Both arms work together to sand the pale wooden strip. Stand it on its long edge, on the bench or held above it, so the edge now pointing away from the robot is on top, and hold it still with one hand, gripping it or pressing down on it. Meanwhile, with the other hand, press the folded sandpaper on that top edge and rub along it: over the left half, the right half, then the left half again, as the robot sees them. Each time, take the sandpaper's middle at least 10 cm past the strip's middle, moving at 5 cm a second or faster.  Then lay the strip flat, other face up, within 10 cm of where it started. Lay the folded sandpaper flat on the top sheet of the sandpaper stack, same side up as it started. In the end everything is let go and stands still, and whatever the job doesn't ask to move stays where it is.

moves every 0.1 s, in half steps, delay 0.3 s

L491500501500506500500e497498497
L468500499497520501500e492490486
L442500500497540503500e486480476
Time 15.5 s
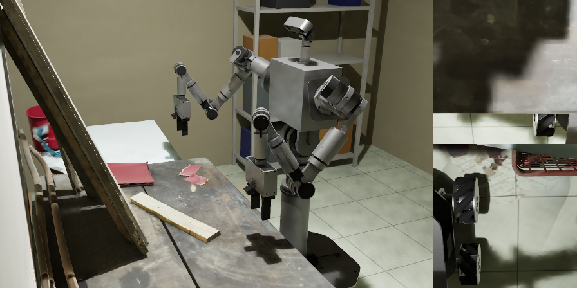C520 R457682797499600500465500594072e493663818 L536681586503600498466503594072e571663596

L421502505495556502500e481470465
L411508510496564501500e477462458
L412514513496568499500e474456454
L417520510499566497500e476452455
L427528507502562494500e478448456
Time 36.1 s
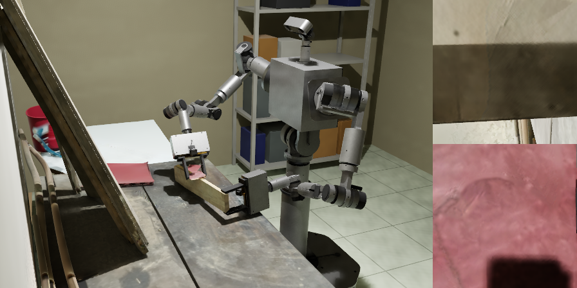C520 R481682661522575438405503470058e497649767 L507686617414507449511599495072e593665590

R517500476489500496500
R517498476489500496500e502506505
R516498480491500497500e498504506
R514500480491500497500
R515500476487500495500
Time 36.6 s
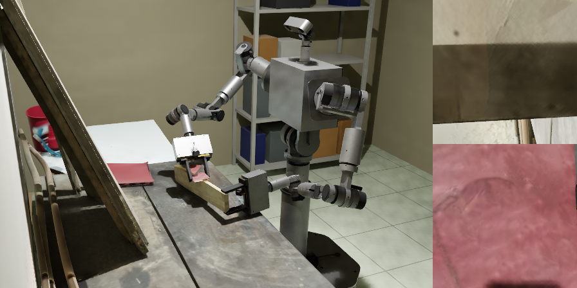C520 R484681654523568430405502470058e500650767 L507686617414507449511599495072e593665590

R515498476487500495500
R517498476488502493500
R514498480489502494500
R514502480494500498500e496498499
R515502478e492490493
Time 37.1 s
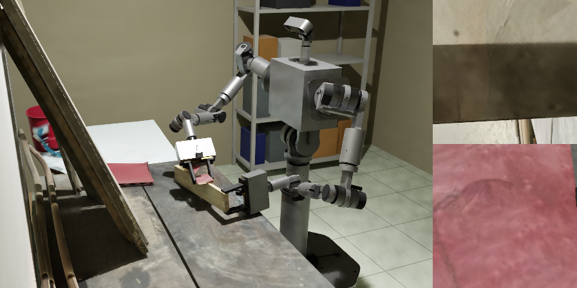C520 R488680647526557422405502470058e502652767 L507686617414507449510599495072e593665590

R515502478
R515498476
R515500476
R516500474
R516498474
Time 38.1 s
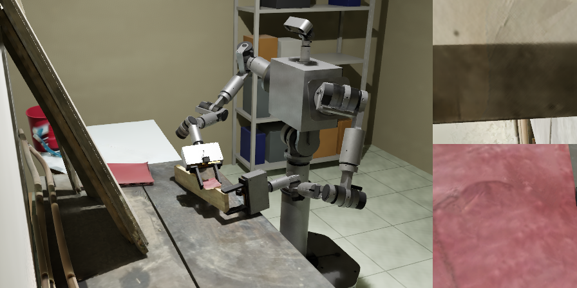C520 R495680635526555420405502470058e504648761 L507686617414507449511599496072e593665590

R487506525
R484506526
R484506526
R482506525
R482506525
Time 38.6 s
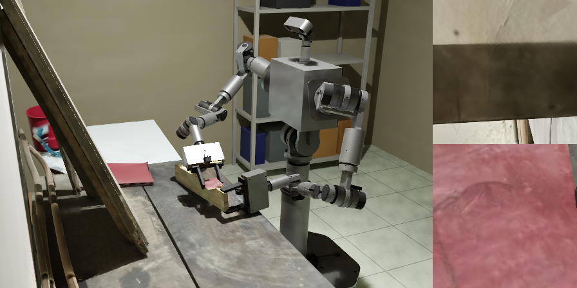C520 R495679637527554420405503469058e503649762 L506686619413508451511599496072e593665590

R485506524
R485506524
R484506526
R484506526e482510525
R484506526e480508525
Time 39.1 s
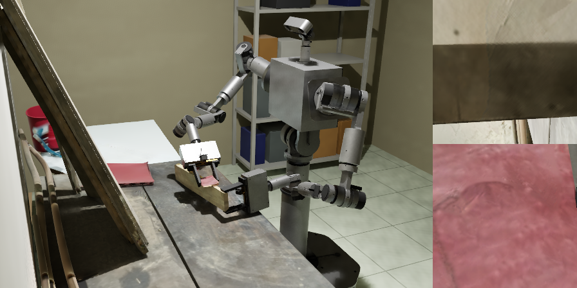C520 R492680643527554420405502469058e501652767 L506687619413508451511599496072e593665591

R481506527
R482506525
R484506526
R484506526
R484508526
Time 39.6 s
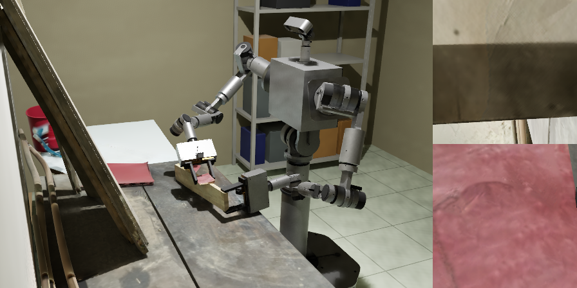C520 R488681650527554420405503469058e498655773 L506687620413508452511599496072e593665591

R484508526
R484506526
R484506526
R483506528
R483508528
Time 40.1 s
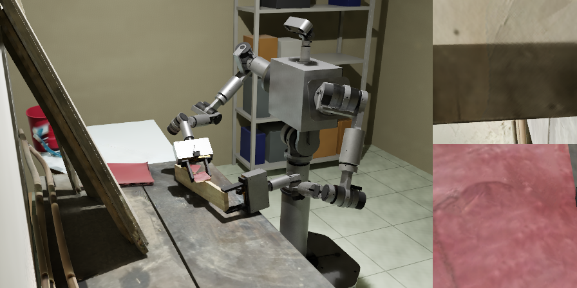C520 R484681656527554420405503470058e497657778 L506687620413508452511599496072e593665591

R482508525
R482506525
R484506526
R484508526
R484508526
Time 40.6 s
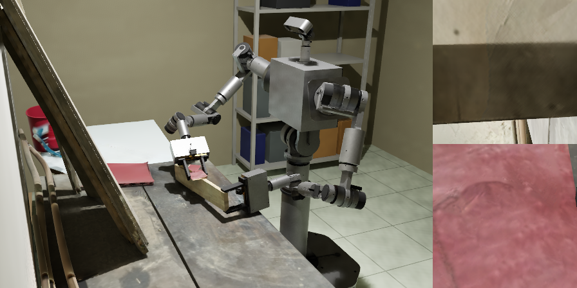C520 R481682663527554420405503470058e495658783 L506687620413508452511599496072e593665591

R484506526
R484506526
R484506526
R484506526
R484506526
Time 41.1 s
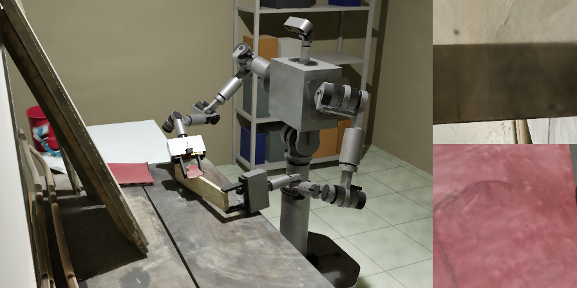C520 R477683669527554420405503470058e494660787 L506687620413508452511599496072e593665591

R484506526
R484506526
R484506526
R484506526
R484506526
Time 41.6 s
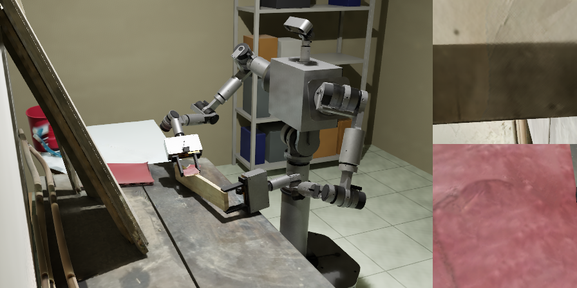C520 R473684676527554420405503470058e493661792 L506687620413508452511599496072e593665591

R484506526
R484506526
R484506526
R484506526
R484506526
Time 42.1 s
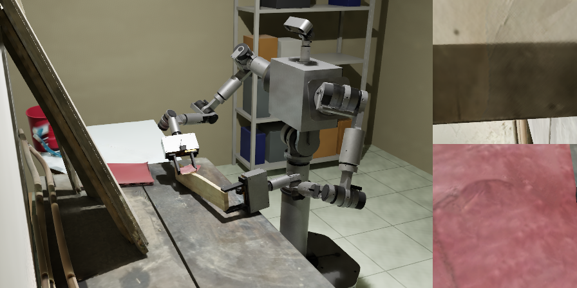C520 R470685682527554420405503470058e492661797 L506687620413508452511599496072e593665591

R484506526
R484506526
R496504505
R507502486
R513500477
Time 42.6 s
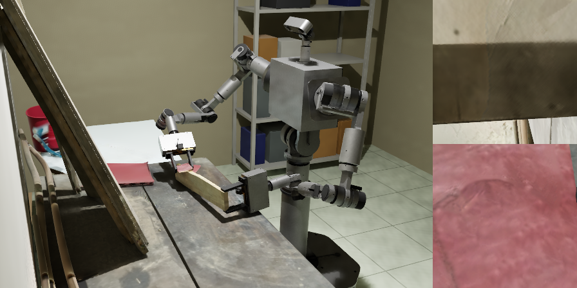C520 R466686689527554420405503470058e491662800 L506686620413507452511599495072e593665590

R515498476
R515496476
R515498476
R516498474
R515498476
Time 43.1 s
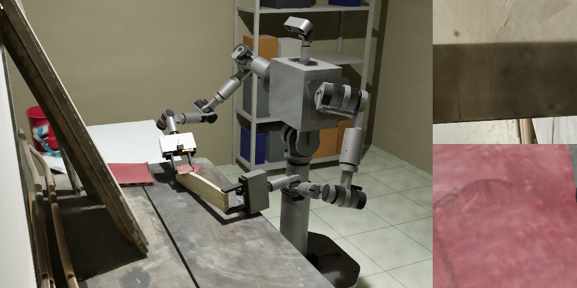C520 R468686684526555420405502470058e492661798 L507686617414507450511599495072e593665590

R515496476
R515496476
R515498476
R516498474
R516496474
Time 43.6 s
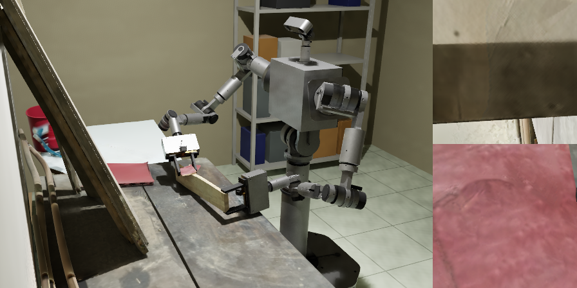C520 R471685678526555420404503471058e493661793 L507686617414507450511599495072e593665590

R515496476
R515498476
R515498476
R515498476
R516496474
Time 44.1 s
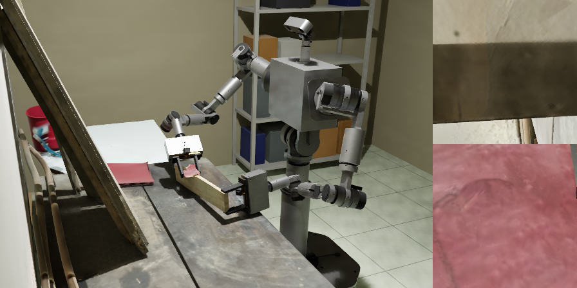C520 R475684671526555420405502470058e494660789 L507686617414507449511599495072e593665590

R516496474
R515498476
R515498476
R515496476
R515498476
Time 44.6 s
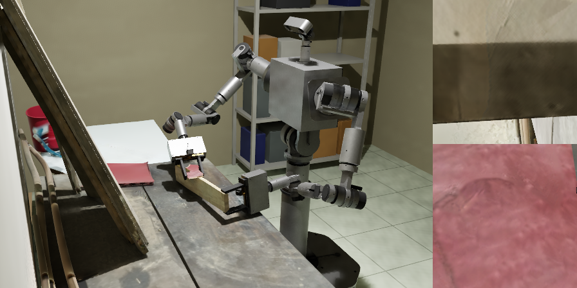C520 R479683665526555420405502470058e495659784 L507686617414507449511599495072e593665590

R515498476
R516498474
R518498475
R517498476
R515498476
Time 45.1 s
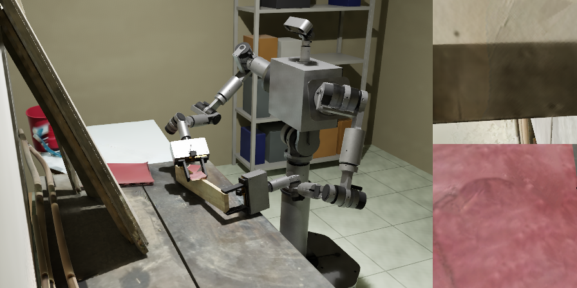C520 R482683659526554420405502470058e496657780 L507686617414507449511599495072e593665590

R516498474
R518498475
R517498476
R515498476
R515498476
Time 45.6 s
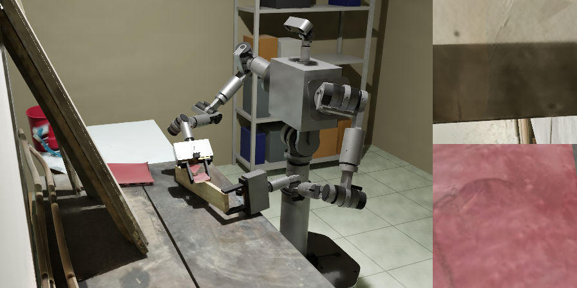C520 R486682651526554420405502470058e497655774 L507686617414507449511599495072e593665590

R515496476
R515498476
R516498474
R515498476
R517498476
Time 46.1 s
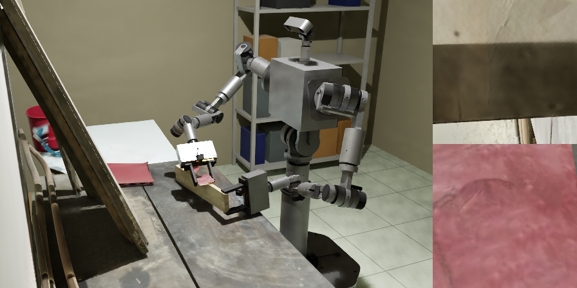C520 R489681645526555420405503470058e499652769 L507686617414507449511599495072e593665590

R517496476
R515496476
R515498476
R516498474
R516496474
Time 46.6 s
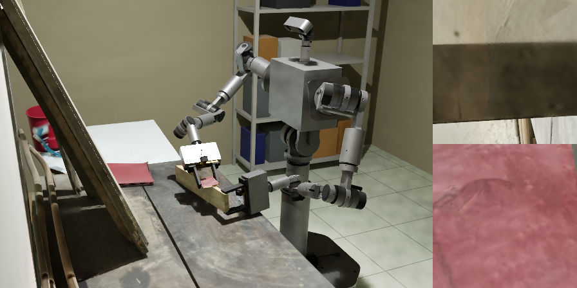C520 R493681639526555420405503470058e500650765 L507686617414507449511599495072e593665590

R515496476
R508474490
R501450504
R487440519
R479438528
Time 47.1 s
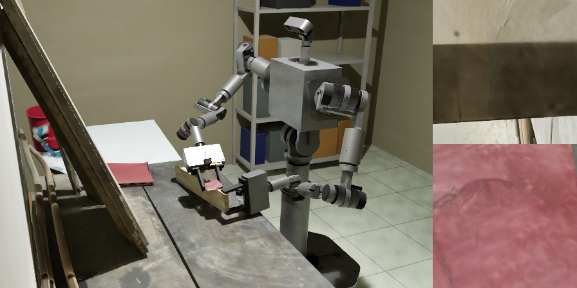C520 R497680633527555421405503470058e501646760 L507686617414507449511599495072e593665590

R472442543
R468446552e459504536
R478470532e472502524
R490492509
hold
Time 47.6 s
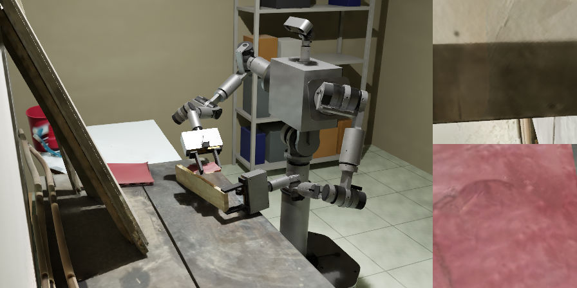C520 R492664643527555421405503470058e496646764 L506686617414506450511599494072e593665590

hold
hold
R469508508501504498500e495502509
R388534538501518498500e482512532
R293568588503534497500e466522564
R229600648505544498500e457528593
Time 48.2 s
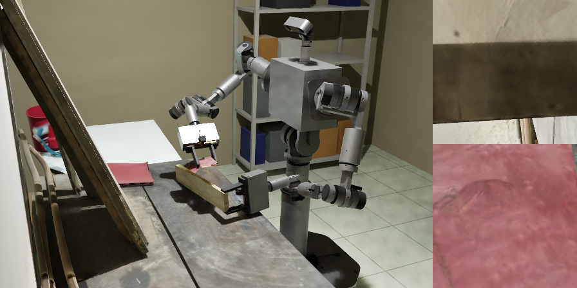C520 R490663644527555421405504470058e492647769 L506686617414506450511599494072e593665590

R332564603504528499500e474516561
R333572635507530498500e475514569
R274598711509542503500e469516602
R350572654508530501500e480512572
R388556644508524501500e486506561
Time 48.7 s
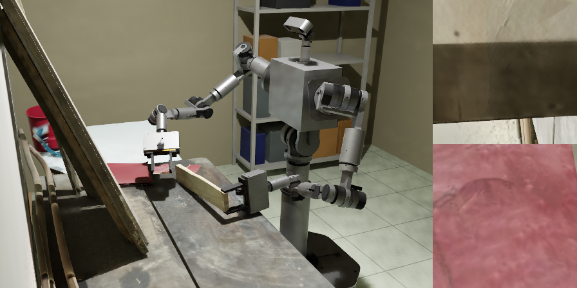C520 R438681673503558418400504499058e485651785 L506686617414506450511599494072e593665590

R373560677509526503500e484504573
R406550647509522503500e488502562
R467518556504508501500e497502525
R494502511
hold
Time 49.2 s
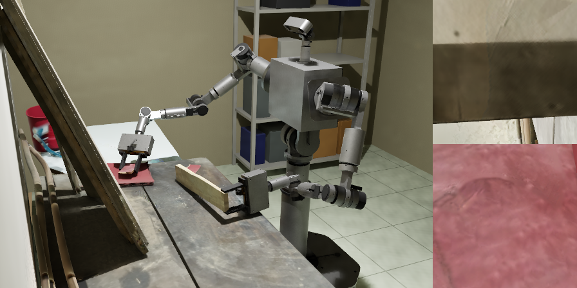C520 R401699718480565426403500526058e481653802 L506686617414506450511599494072e593665590

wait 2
R500502500
R500504500
R500504500
R500506500
R500506500
R500506500
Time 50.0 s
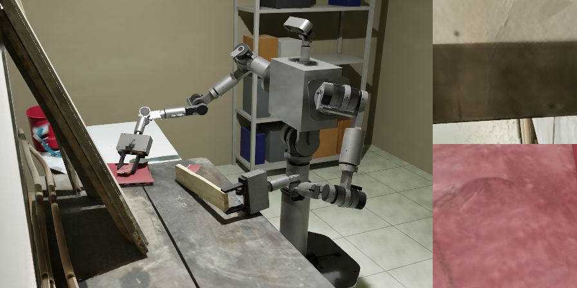C520 R401700719481565427403500526058e480653804 L506686617414506450511599494072e593665590

R500506500
R500500500
R500500500
hold
hold
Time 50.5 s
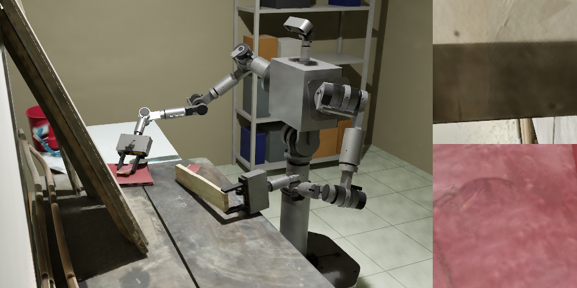C520 R401700718480564426403500526058e480653804 L506686617414506450511599494072e593665590

R500496500
R500494500
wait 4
R500498500500500500515
R500496500500500500515
R505472498
